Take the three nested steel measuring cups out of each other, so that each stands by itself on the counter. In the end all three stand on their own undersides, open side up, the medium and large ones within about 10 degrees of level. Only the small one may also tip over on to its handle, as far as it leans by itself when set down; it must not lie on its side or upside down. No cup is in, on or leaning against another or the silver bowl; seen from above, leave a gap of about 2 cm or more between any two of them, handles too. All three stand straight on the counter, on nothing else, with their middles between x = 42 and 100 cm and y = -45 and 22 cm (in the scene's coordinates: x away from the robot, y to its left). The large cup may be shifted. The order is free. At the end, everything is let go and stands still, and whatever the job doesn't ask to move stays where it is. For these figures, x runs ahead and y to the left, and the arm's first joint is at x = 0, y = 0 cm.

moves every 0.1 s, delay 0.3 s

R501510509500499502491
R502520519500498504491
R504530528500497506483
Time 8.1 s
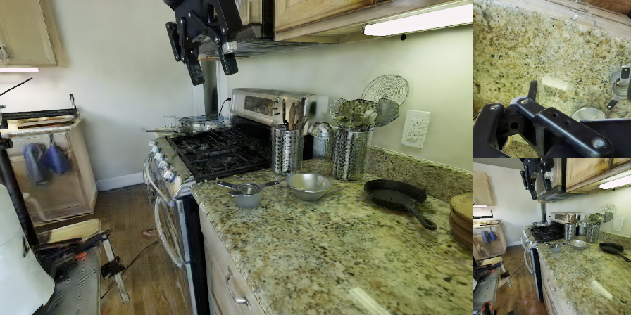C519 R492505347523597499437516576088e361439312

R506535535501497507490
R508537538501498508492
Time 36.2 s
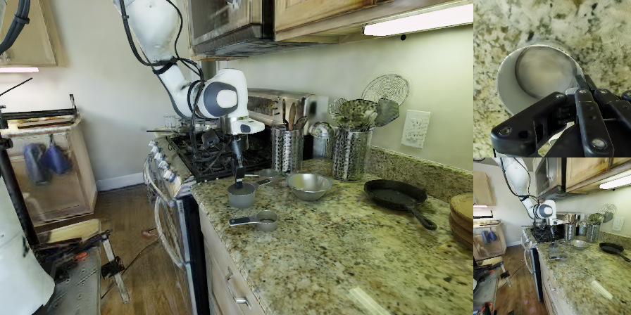C519 R498587422503600491482509598003e428447365

R494500498500500500540
R495500498500500500535
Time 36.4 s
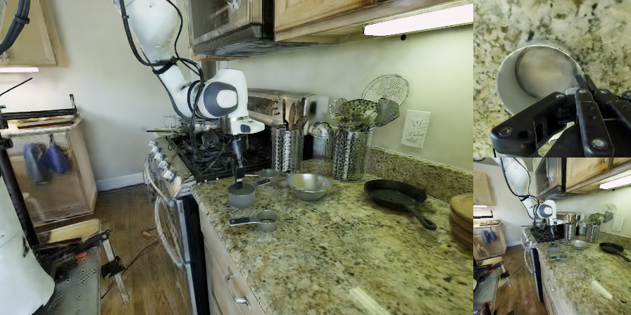C519 R498587422503600491482509598004e428447365

R496488499500500500525
R497476499500500500516
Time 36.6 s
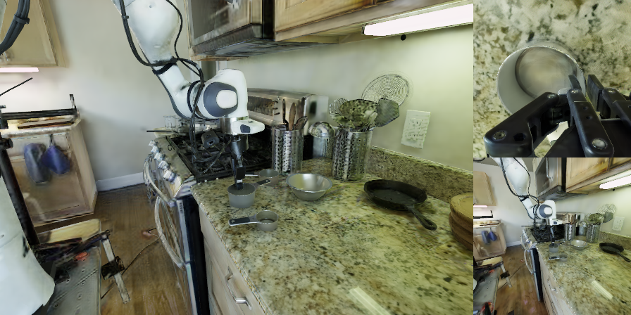C519 R498587422503600491482509598020e428447365

R497457499500500500506
R495442497
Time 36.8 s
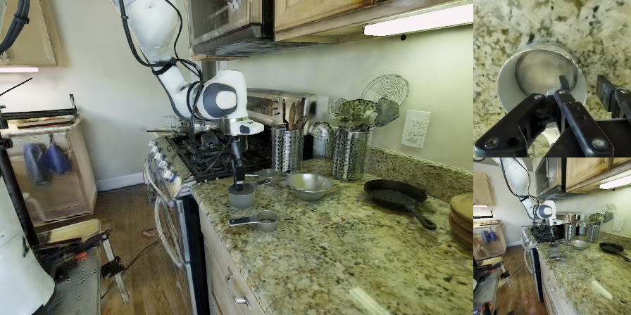C519 R498587422503600491482509598039e428447365

R489431491
R484427486
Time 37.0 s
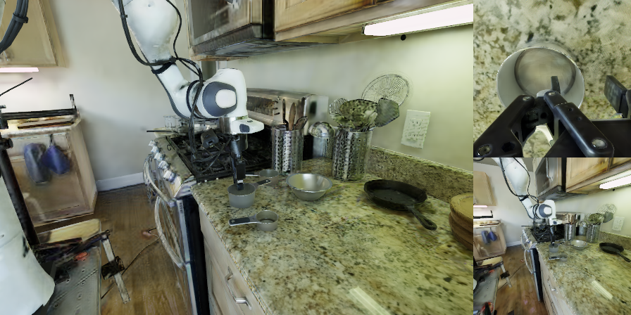C519 R498585423504600492482509598050e427447365

R478435481499500501538
R474446478499500501538
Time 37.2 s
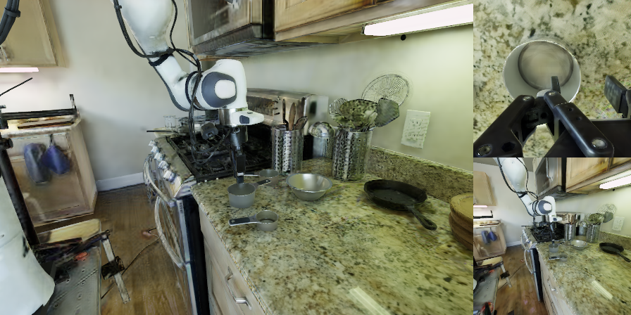C519 R498578423504600492482509598050e425444362

R478466481499500502536
R483482486499500502526
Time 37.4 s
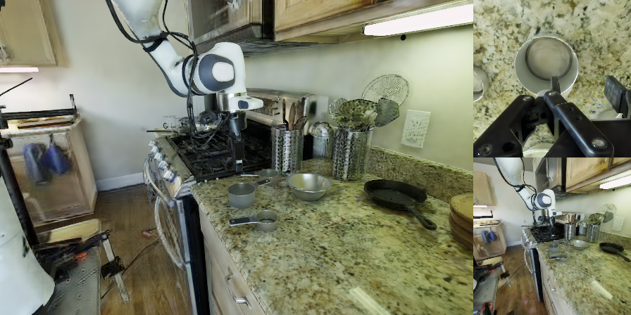C519 R497568422504600492482509598051e420440357

R489492490499500502517
R492497493499500502507
